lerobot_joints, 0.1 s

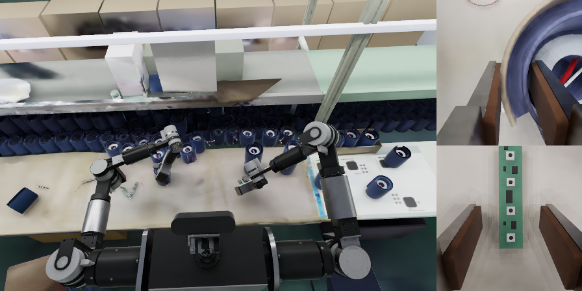R joints 20 94 -41 -103 70 43 96, 435 -174 30, 39 17 -91, 39 -92 0, 36. L joints 3 87 -5 -74 106 -119 36, 477 270 113, 3 45 -89, 98 -21 -7, 16. Camera -157 -49 1288, 57 0 -82, -3 -100 -3
{"right_j1.pos": 19.8, "right_j2.pos": 94.5, "right_j3.pos": -40.8, "right_j4.pos": -102.6, "right_j5.pos": 70.0, "right_j6.pos": 43.0, "right_j7.pos": 96.3, "right_grip.pos": 48, "left_j1.pos": 2.6, "left_j2.pos": 87.3, "left_j3.pos": -5.3, "left_j4.pos": -73.7, "left_j5.pos": 105.8, "left_j6.pos": -118.7, "left_j7.pos": 35.8, "left_grip.pos": 21}

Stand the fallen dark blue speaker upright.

{"right_j1.pos": 18.2, "right_j2.pos": 94.9, "right_j3.pos": -41.3, "right_j4.pos": -102.3, "right_j5.pos": 68.0, "right_j6.pos": 43.2, "right_j7.pos": 97.6, "right_grip.pos": 36, "left_j1.pos": 2.7, "left_j2.pos": 87.1, "left_j3.pos": -5.5, "left_j4.pos": -73.6, "left_j5.pos": 105.7, "left_j6.pos": -118.5, "left_j7.pos": 36.0, "left_grip.pos": 57}
